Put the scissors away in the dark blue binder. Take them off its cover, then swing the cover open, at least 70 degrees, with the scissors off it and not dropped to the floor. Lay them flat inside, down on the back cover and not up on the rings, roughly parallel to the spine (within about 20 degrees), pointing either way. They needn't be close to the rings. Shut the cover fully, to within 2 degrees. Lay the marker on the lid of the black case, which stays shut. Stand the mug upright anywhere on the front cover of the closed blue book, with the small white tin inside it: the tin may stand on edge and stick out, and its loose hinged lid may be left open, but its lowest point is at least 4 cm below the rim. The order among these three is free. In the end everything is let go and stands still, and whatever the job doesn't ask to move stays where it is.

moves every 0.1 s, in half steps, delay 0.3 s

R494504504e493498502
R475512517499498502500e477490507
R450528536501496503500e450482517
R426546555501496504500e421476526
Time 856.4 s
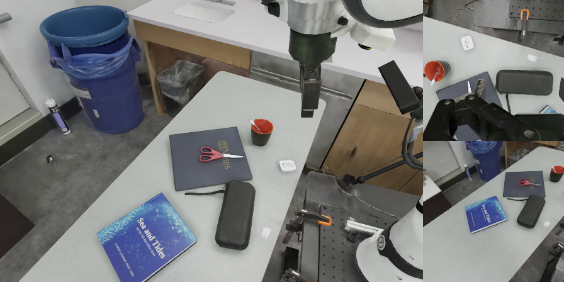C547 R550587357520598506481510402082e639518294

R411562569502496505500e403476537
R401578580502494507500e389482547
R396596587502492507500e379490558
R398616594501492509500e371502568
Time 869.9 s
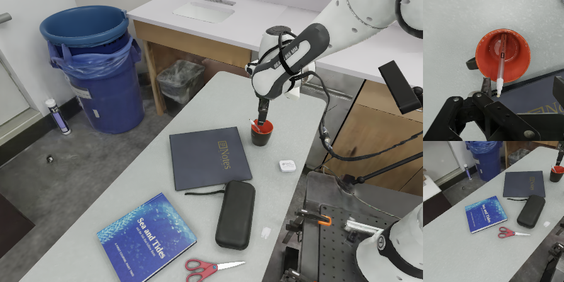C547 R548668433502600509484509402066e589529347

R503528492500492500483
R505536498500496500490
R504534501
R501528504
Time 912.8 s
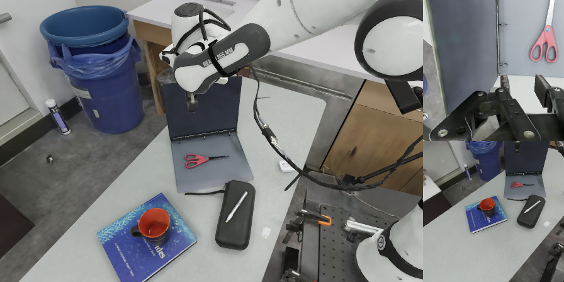C547 R482641424495598521519522404031e569535337

R488470555
R492492529500500500500
R495500509
R496494511
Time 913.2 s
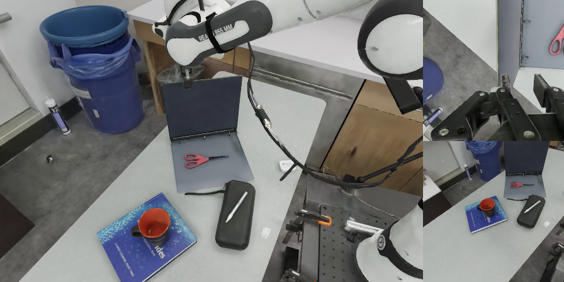C547 R479625434495596527519527406029e569534337

R499494516
R499498516
R499500510
hold
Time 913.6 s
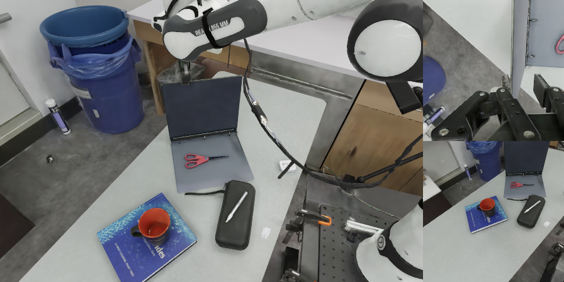C547 R478624437495596527519528406029e568536339

hold
hold
hold
hold
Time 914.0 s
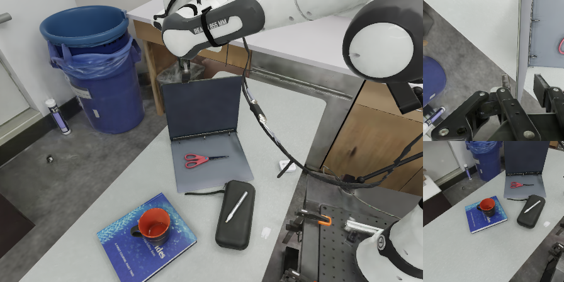C547 R478624438495596527519528406029e567537340

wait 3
R500518506
R499538510
R497550516
R495546515
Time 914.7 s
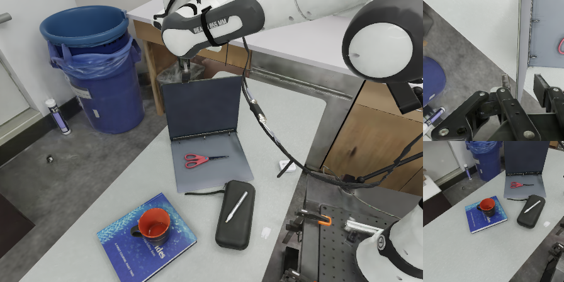C547 R478624438495596527519527406029e567537340

R501528490506500502500
R506520464512498502500
R515514437518500504500
R519510431520502505500
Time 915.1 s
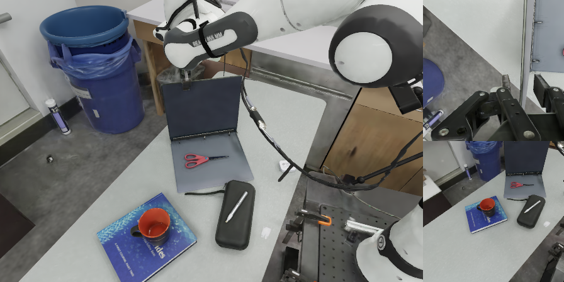C547 R477634441495596527519528406029e565540342

R521508431521500505500
R514504458516500503500
R514514460514500503500
R515520456516500503500
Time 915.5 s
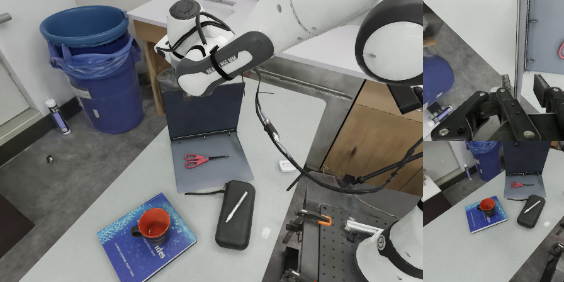C547 R479637429493592538518539410029e568533334

R515528431518500504500
R513516449511502504500
R513514467513502505500
R514526460516500503500
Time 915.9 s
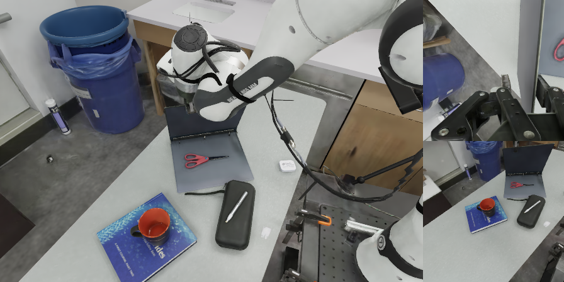C547 R481640419491587548518549415029e569529326

R516544436518500504500
R508526458511500504500
R507524473511500504500
R513536467513500505500
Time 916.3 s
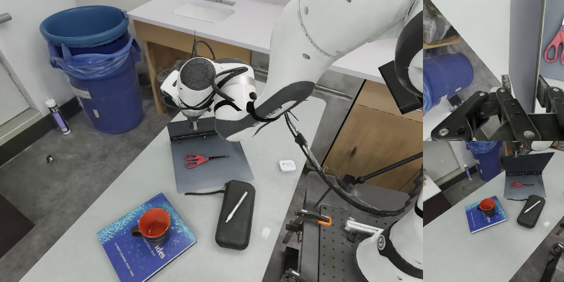C547 R484646408490582556517557420029e568528319

R514554446515500505500
R506532464511500504500
R506530477506500502500
R509542473504500501500
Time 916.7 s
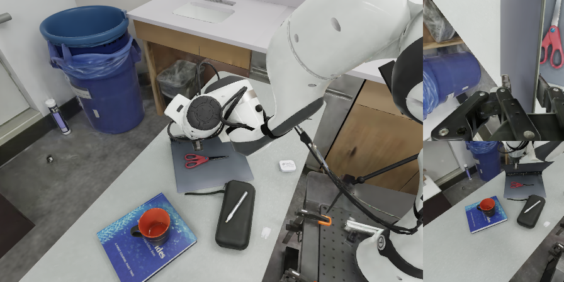C547 R486652402488577563516564425029e565529313

R512564460
R505542472504500501500
R503536484
R506546483
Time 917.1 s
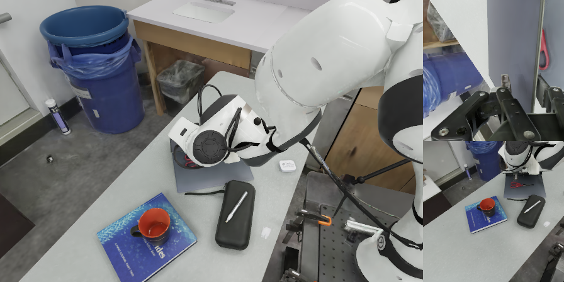C547 R487661394487573567515568428029e559533306

R506570475
R500546481
R498540489501500503505
R503544492499500502505
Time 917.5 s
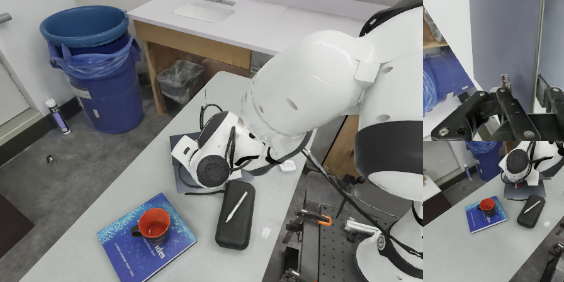C547 R489673388487572568515569429029e552540301

R505558491
R498538493
R498522499
R500522500
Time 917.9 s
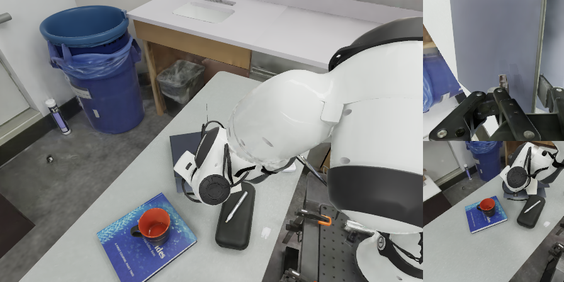C547 R489684385487572568515570430034e546547298

R502528501
R499520502
R499510502499500502506
R499510502499500502506
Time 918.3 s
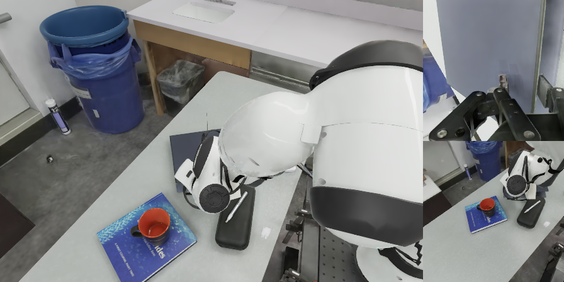C547 R489690384487572568515570430034e543553298

R499514502500500500505
R500516500
R499512502
R499506502
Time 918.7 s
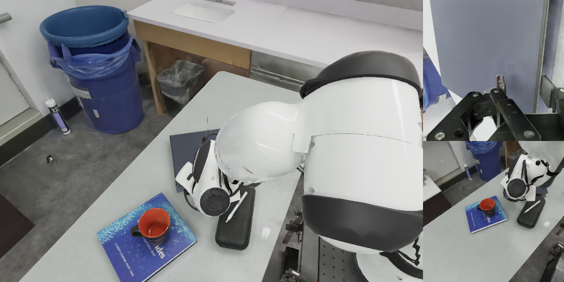C547 R489693384486572569515570430040e541555298

hold
hold
hold
hold
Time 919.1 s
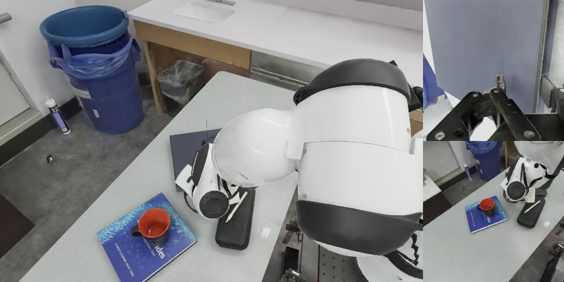C547 R489696384487572569515570430040e540558298

R505500487
R506500475
R508500465
R509496467
R507470473496502499500
R508442477494502498500
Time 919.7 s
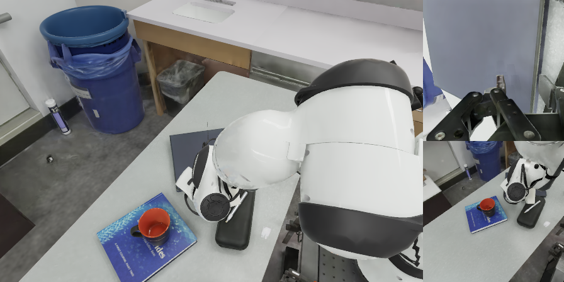C547 R489696381486572568515569430040e541556297

R502420482480500495510
R501426484468500493510
R500456494477500494508
R500462494479500493510
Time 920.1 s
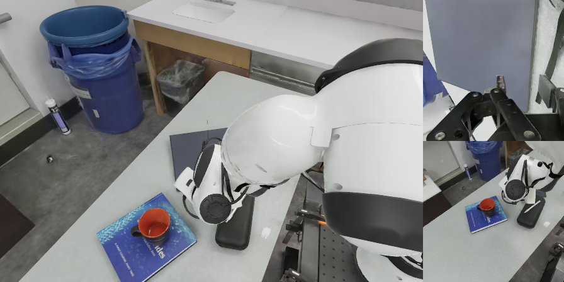C547 R489690376487573567515568428040e545550295

R498482480485502495509
R496454486477502494509
R504468493483500494500
R501466490481500494505
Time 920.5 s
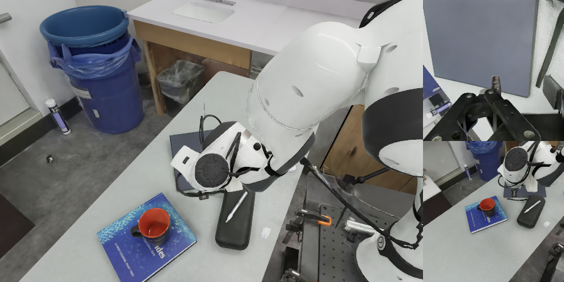C547 R489678374489585552517553417053e556536308

R497468484481500494505
R498478487485500495505
R505490498
R504512493
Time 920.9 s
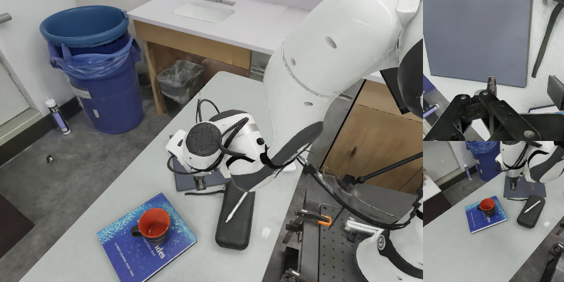C547 R488671373491590543518544412060e564529315

R500506494
hold
hold
hold
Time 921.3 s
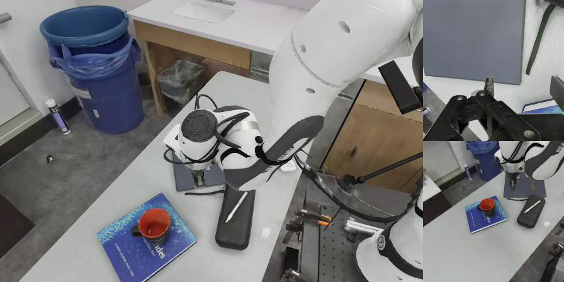C547 R488668372493593537519537409065e568527317

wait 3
R520508517501502496500e498502506
R570528562500508481500e495508526
R635552611498514461500e494518555
R689566634490520448500e496528581
R720566617481524445500e503532592
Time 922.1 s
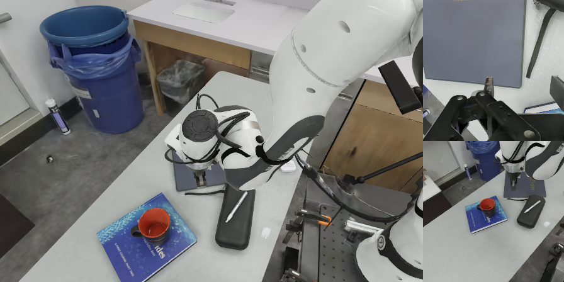C547 R492669375497593537518537409065e568528319

R727556579469524447500e515532592
R707544543465522454500e524530586
R659530516467518466500e525526570
R590516501479510482500e517516542
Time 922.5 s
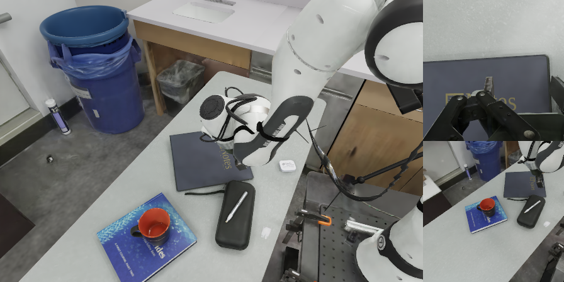C547 R528680397533590529516525405065e568532331

R525506496491504495500e506506515
R498500495
R495500496
hold
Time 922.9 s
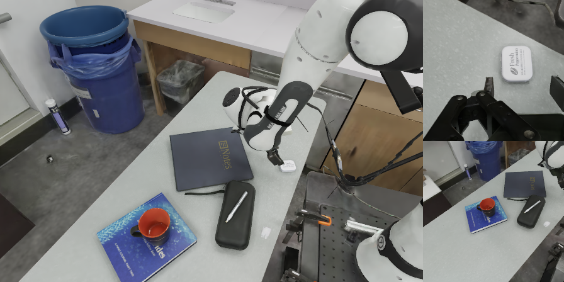C547 R564687403557582504506501400065e573537346

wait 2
R516518501
R533536503
R537546504
R528538505
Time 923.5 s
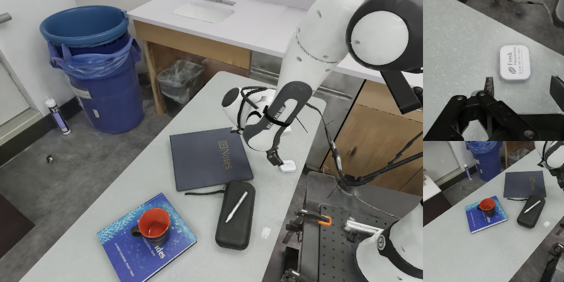C547 R564688403558582504506500400065e572538346

R514524503
R508522503
R508524503
R508526503
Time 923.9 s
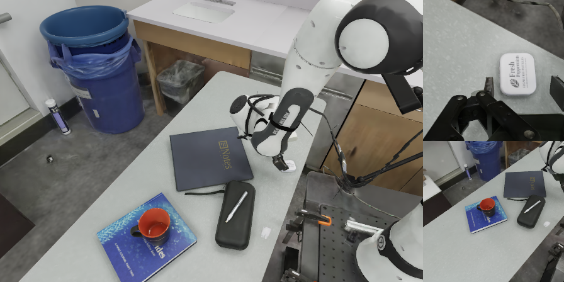C547 R571695403558582503506500400065e571541349

R507524504
R505524504
R503514503500498500460
R501506503500498500460
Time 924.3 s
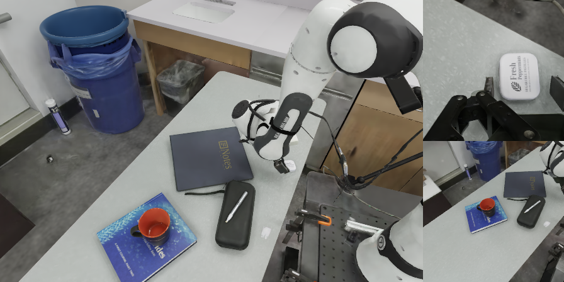C547 R572700403558582503506500400065e570544351

R499500502500498500460
R499498502500498500460
R500500500500500500460
R500500500500500500460
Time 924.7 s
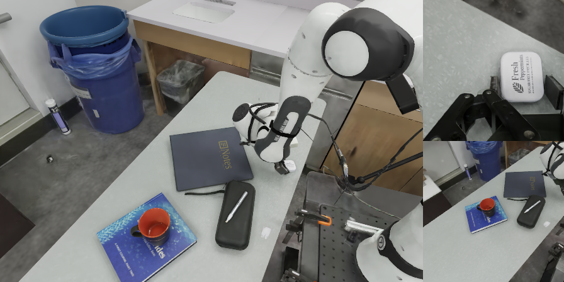C547 R573702403558582503506499400051e569546352

R500500500500500500460
hold
hold
hold
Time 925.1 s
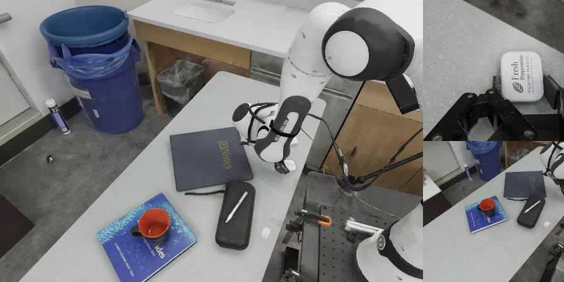C547 R573702403558582504507500400049e570545352

hold
R500470500
R500442500
R501404498
R501394496
R501390496
R501390496
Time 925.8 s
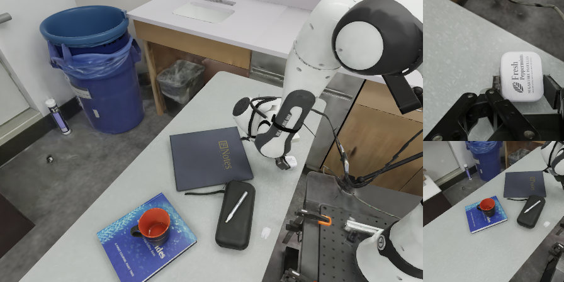C547 R573694404558582504507500400049e573540349

R500394494
R500398494
R501422496
R501446498
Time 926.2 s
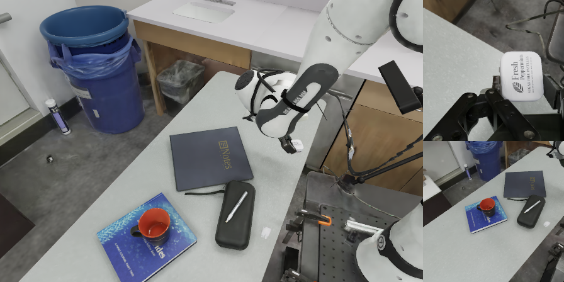C547 R573671404558582504507500400049e583527338

R499480497
R499496497
hold
hold
